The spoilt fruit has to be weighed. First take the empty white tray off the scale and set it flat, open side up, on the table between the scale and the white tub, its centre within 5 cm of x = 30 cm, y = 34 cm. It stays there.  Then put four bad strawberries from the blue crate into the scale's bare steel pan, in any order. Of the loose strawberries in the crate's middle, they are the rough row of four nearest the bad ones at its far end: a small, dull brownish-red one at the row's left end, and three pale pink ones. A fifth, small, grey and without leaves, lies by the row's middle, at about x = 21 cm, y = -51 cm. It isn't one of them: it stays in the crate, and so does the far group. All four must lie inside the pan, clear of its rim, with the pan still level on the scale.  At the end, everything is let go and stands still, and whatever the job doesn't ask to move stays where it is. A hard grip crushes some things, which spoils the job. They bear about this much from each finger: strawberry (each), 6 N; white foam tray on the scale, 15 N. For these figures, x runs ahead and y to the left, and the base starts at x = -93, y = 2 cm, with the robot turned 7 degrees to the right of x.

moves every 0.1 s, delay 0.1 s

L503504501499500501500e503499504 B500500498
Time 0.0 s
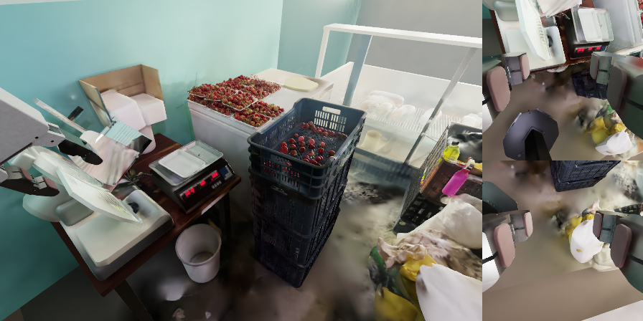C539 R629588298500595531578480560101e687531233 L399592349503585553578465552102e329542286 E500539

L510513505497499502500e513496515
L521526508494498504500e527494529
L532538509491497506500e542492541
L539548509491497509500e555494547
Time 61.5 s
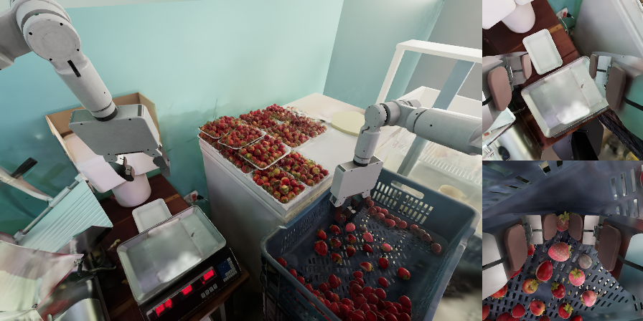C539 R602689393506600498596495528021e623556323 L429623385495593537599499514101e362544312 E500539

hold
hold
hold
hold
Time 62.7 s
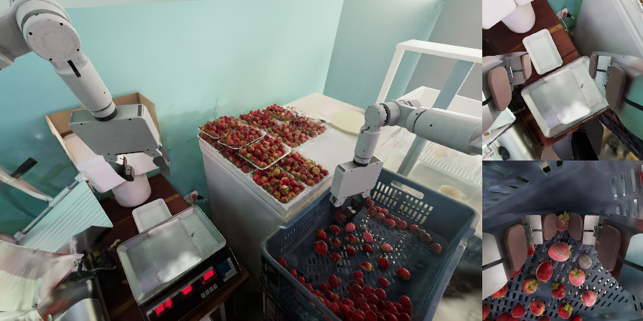C539 R602689393506600498596495528021e623556323 L429623385495593537599499514102e362544312 E500539

hold
hold
hold
hold
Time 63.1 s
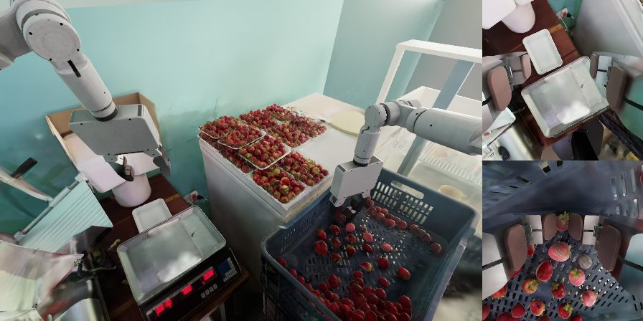C539 R602689393506600498596495528021e623556323 L429623385495593537599499514100e362544312 E500539

hold
hold
hold
hold
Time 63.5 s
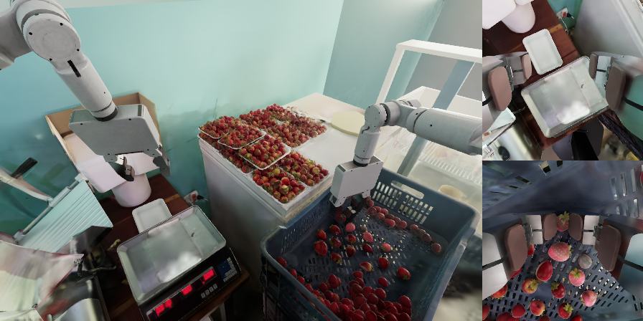C539 R602689393506600498596495528021e623556323 L429623385495593537599499514102e362544312 E500539

hold
hold
hold
hold
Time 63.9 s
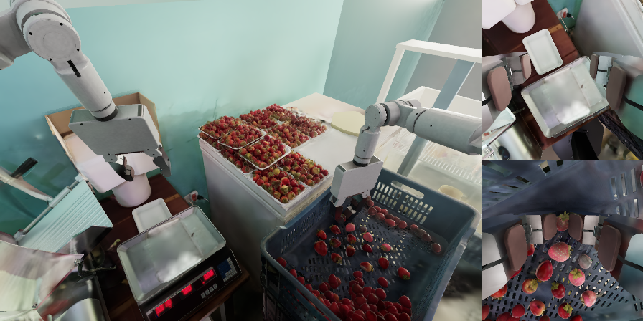C539 R602689393506600498596495528021e623556323 L429623385495593537599499514100e362544312 E500539

hold
hold
hold
hold
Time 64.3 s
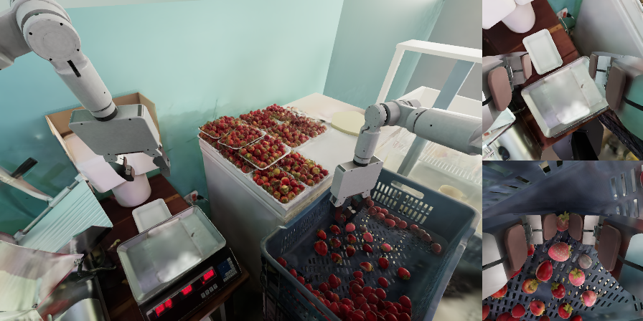C539 R602689393506600498596495528021e623556323 L429623385495593537599499514102e362544312 E500539

hold
hold
hold
hold
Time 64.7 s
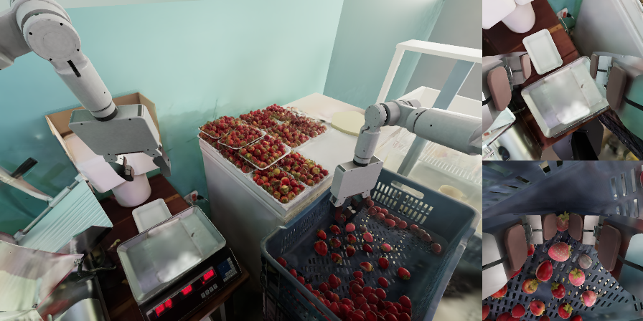C539 R602689393506600498596495528021e623556323 L429623385495593537599499514101e362544312 E500539

hold
hold
hold
hold
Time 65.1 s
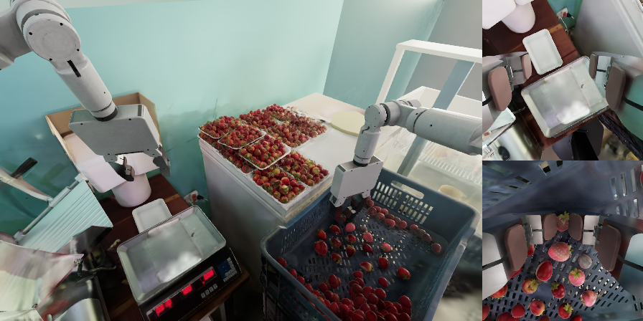C539 R602689393506600498596495528021e623556323 L429623385495593537599499514101e362544312 E500539

hold
hold
hold
hold
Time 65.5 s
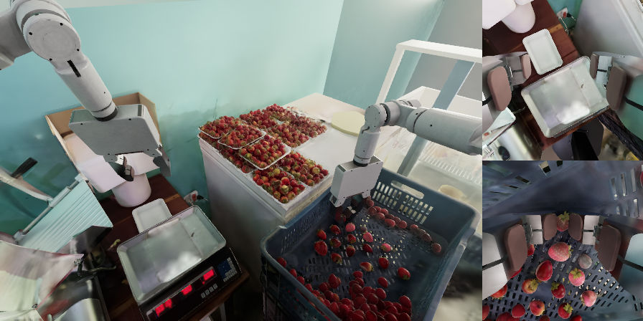C539 R602689393506600498596495528021e623556323 L429623385495593537599499514102e362544312 E500539

hold
hold
hold
hold
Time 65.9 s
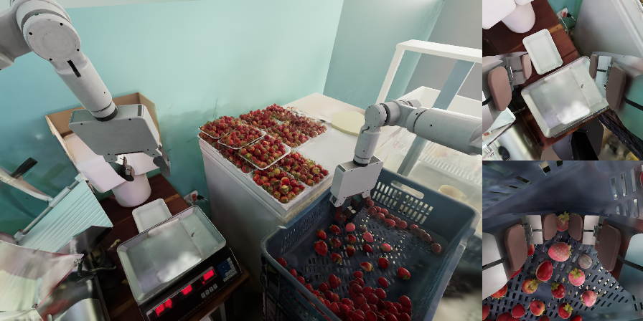C539 R602689393506600498596495528021e624555323 L429623385495593537599499514100e362544312 E500539

hold
R500499499501501499500
R500497499
R499492500
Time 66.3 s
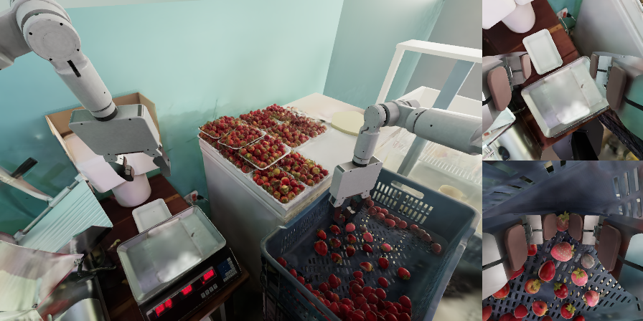C539 R600689392506600498596495528021e624554323 L429623385495593537599499514102e362544312 E500539

R500490501
R500488501
R499486500
R499491501
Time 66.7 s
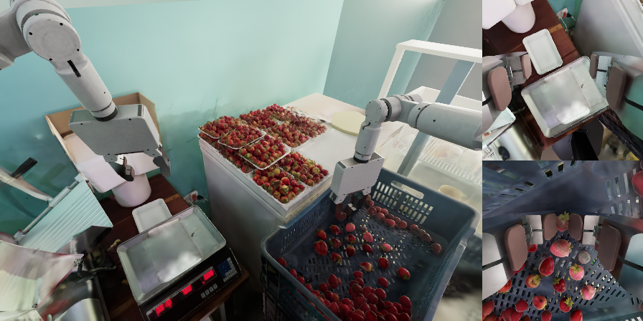C539 R601684393507600499596494528021e624552323 L429623385495593537599499514100e362544312 E500539

R500492501
R500489500
R500493500
hold
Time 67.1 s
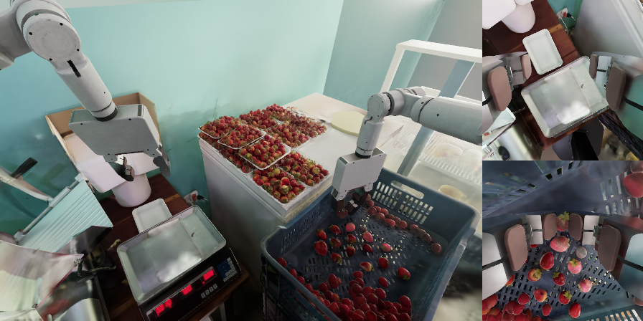C539 R601680393507600499596494528021e624550322 L429623385495593537599499514102e362544312 E500539

hold
hold
hold
hold
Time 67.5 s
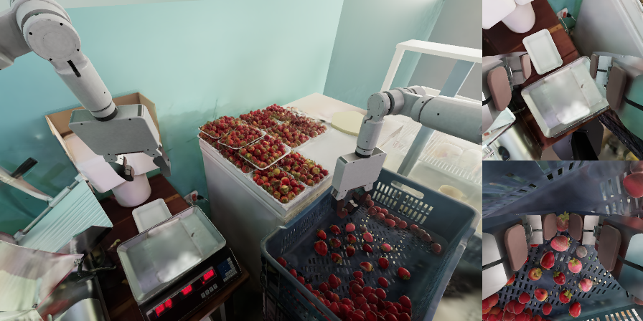C539 R601681393507600499596494528021e624550322 L429623385495593537599499514100e362544312 E500539

hold
hold
hold
hold
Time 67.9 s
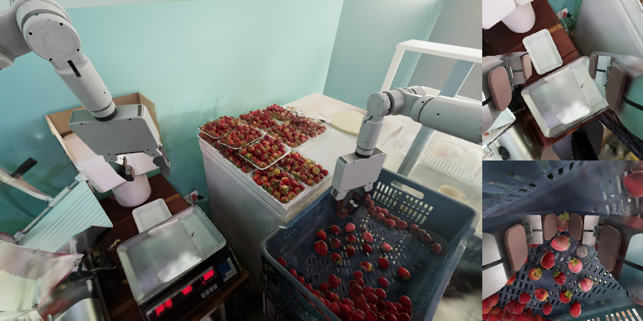C539 R601681393507600499596494528021e624550322 L429623385495593537599499514102e362544312 E500539

hold
hold
hold
hold
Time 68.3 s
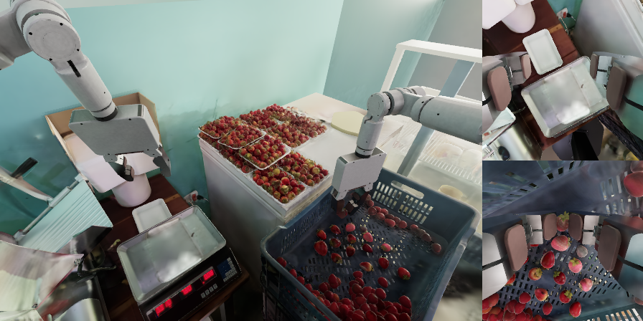C539 R601681393507600499596494528021e624550322 L429623385495593537599499514100e362544312 E500539

hold
hold
hold
hold
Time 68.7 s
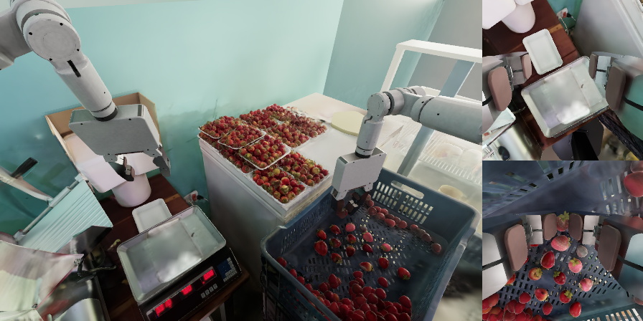C539 R601681393507600499596494528021e624550322 L429623385495593537599499514102e362544312 E500539

hold
hold
hold
hold
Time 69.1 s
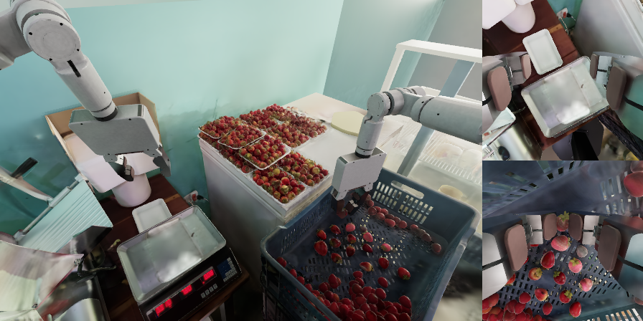C539 R601681393507600499596494528021e624550322 L429623385495593537599499514101e362544312 E500539

hold
hold
hold
hold
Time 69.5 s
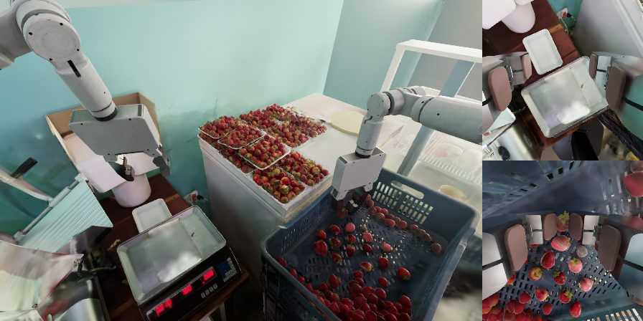C539 R601681393507600499596494528021e624550322 L429623385495593537599499514101e362544312 E500539

hold
hold
hold
hold
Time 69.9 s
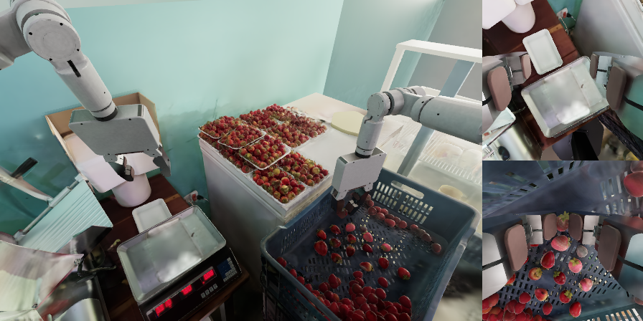C539 R601681393507600499596494528021e624550322 L429623385495593537599499514102e362544312 E500539

hold
hold
hold
hold
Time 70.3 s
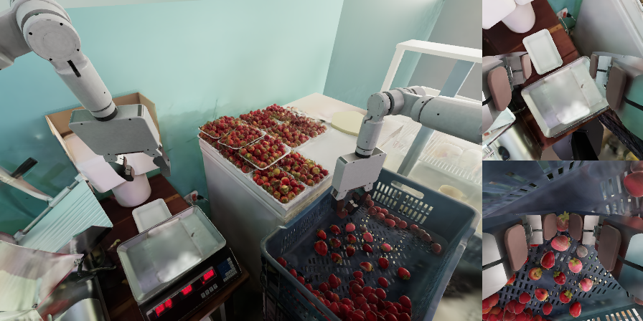C539 R601681393507600499596494528021e624550322 L429623385495593537599499514100e362544312 E500539

hold
hold
hold
hold
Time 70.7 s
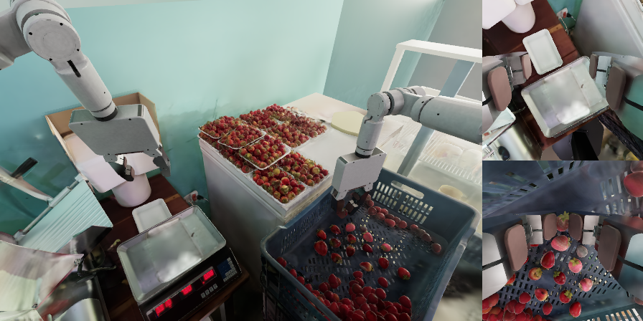C539 R601681393507600499596494528021e624550322 L429623385495593537599499514102e362544312 E500539

hold
hold
hold
hold
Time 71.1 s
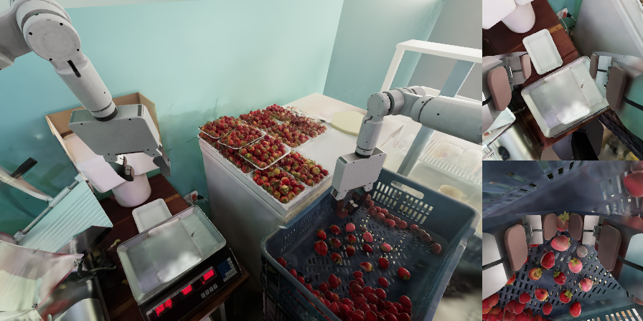C539 R601681393507600499596494528021e624550322 L429623385495593537599499514100e362544312 E500539

hold
hold
hold
hold
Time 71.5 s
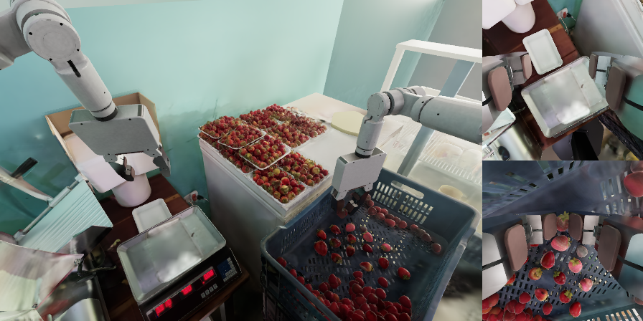C539 R601681393507600499596494528021e624550322 L429623385495593537599499514102e362544312 E500539

hold
hold
hold
hold
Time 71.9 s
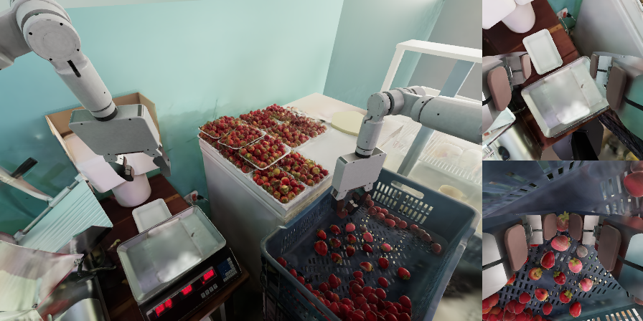C539 R601681393507600499596494528021e624550322 L429623385495593537599499514100e362544312 E500539

hold
hold
hold
hold
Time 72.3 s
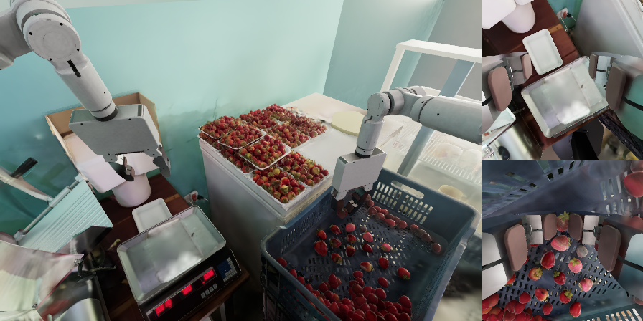C539 R601681393507600499596494528021e624550322 L429623385495593537599499514102e362544312 E500539

hold
hold
hold
hold
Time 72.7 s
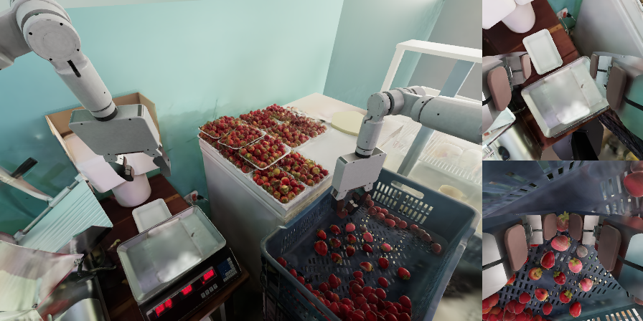C539 R601681393507600499596494528021e624550322 L429623385495593537599499514101e362544312 E500539

hold
hold
hold
hold
